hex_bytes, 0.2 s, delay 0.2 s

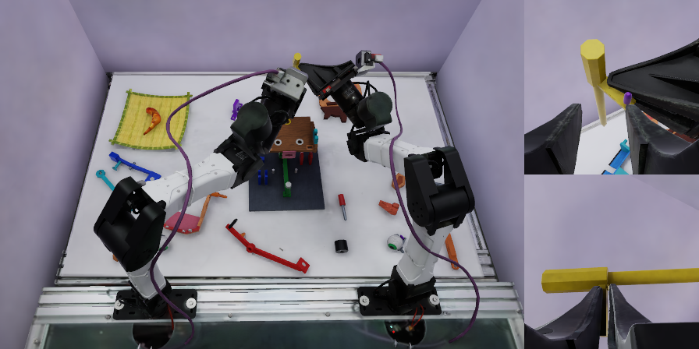R 108 617 637, -63 -42 66, -7 87 49, 5. L 73 604 588, 42 -23 88, 90 20 -38, 32. Camera 954, 1 87 49, 100 -1 0

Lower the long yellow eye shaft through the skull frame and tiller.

800800800800800800FFF8018178028008008009D3
